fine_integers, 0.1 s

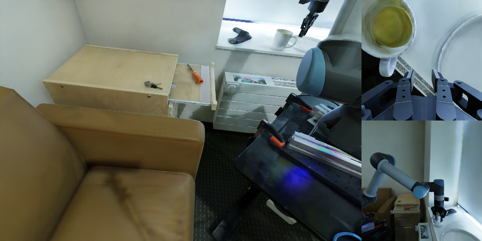R 370 -591 140, -1 -3 -100, -5 -100 3, 30. Camera 121 629 469, 47 -51 -72, -69 -72 6
37016,-59067,14014,31092,-818,-86,3008

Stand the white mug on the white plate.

37200,-59190,14946,31012,-836,-1,3049
